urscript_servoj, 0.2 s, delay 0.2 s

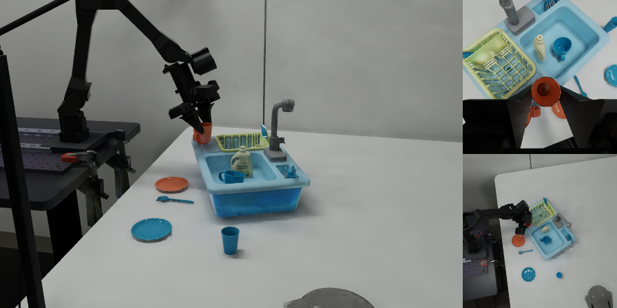R joints 22 103 57 -22 18 38, 370 91 171, 44 -15 -89, -33 -94 0, 37. Camera 695 -1136 590, -18 91 -37, 98 20 0
servoj([0.3773, 1.8042, 0.9913, -0.3796, 0.3087, 0.6548])
rq_move(146)

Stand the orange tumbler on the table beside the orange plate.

servoj([0.3637, 1.4680, 0.8943, -0.5857, 0.2589, 0.5128])
rq_move(164)
